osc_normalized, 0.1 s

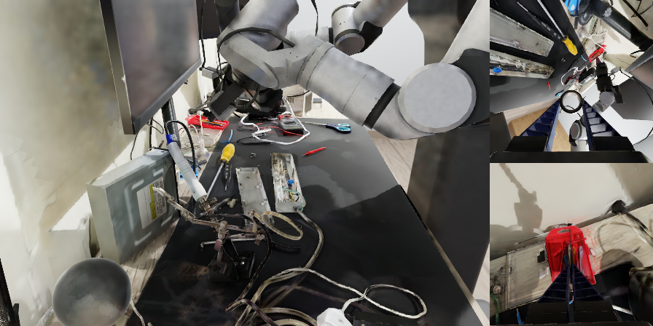R 550 -439 45, 59 -21 -78, -33 -95 0, 8. L 378 -46 201, 7 -79 -61, 65 -43 63, 43. Camera 337 750 406, 8 -91 -41, -100 -9 -1

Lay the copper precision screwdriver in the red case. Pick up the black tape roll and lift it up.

[0.000, -0.003, -0.014, 0.000, 0.000, 0.000, 1.00, -0.007, -0.015, 0.015, -0.026, 0.017, -0.007, 1.00]
